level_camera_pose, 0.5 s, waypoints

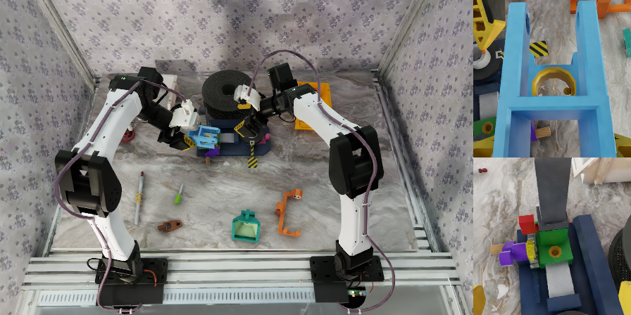R -1 782 587, -80 59 12, 14 -1 99, 80. L -130 733 484, 71 70 -8, -18 7 -98, 40. Camera 947, -1 87 49, 100 1 0
R500695397420559512514499599080 L468683371571570492482507402040

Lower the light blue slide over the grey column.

L467678397571570500500501400027
